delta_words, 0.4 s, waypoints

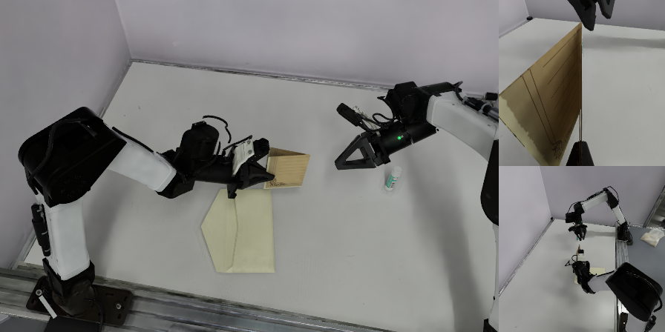R 194 701 526, -86 47 -20, -19 -65 -73, 22. L 39 754 529, 93 35 11, 11 2 -99, 1. Camera 863, 0 80 59, 100 0 0

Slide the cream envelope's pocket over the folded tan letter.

R left 11 down 23 away 2 tipnear 8 cw 3 tipright 15 open 47 L left 61 up 11 near 1 tipnear 1 cw 9 tipleft 2 close 1
